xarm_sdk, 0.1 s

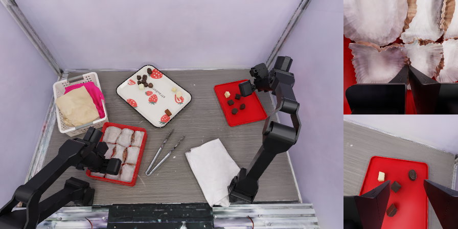R 473 -423 132, 60 20 -78, 36 -93 4, 50. L 106 228 30, -6 -23 -97, -19 -95 24, 1. Camera -115 -48 920, 48 0 -88, -1 -100 0
right.set_servo_cartesian([473.0, -423.0, 132.1, 176.8, -38.8, 23.2])
right.set_gripper_position(494)
left.set_servo_cartesian([105.6, 228.4, 30.0, 166.4, 0.5, -11.3])
left.set_gripper_position(6)

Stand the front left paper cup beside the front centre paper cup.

right.set_gripper_position(492)
left.set_servo_cartesian([105.2, 228.5, 30.2, 166.2, 0.2, -11.8])
left.set_gripper_position(9)
